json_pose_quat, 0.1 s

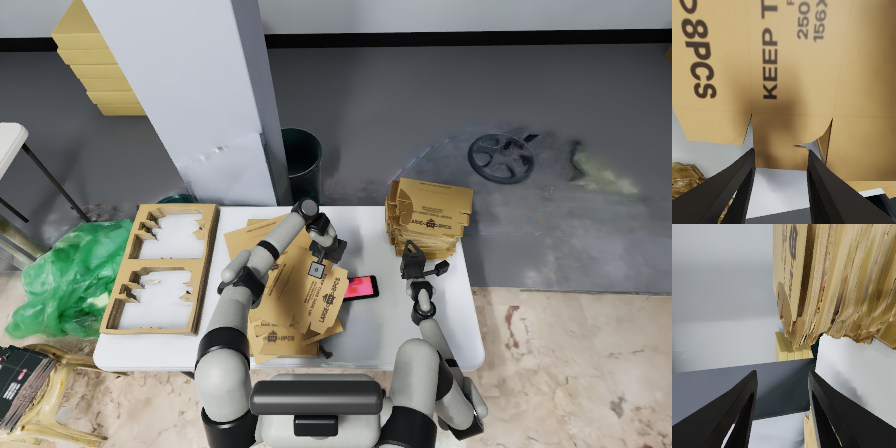R 524 -261 153, 98 4 -18, -18 0 -98, 39. L 480 0 161, 0 2 -100, 36 93 1, 39. Camera -81 -35 1260, 53 1 -85, -1 -100 -1
{"right": {"position": [0.524, -0.261, 0.153], "rotation": [0.463, -0.552, 0.533, -0.443], "gripper": 0.039}, "left": {"position": [0.480, 0.000, 0.161], "rotation": [0.003, -0.182, -0.983, -0.007], "gripper": 0.039}}

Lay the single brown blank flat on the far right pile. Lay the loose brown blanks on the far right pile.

{"right": {"gripper": 0.040}, "left": {"position": [0.481, -0.003, 0.163], "rotation": [-0.001, -0.178, -0.984, -0.003], "gripper": 0.027}}
